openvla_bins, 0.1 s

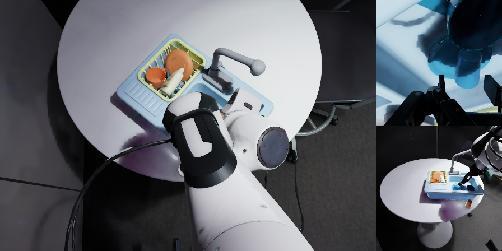R 46 -23 765, -27 -17 95, -92 34 -20, 54. Camera 821, 0 -29 -96

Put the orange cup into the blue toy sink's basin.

127 134 117 123 133 140 154
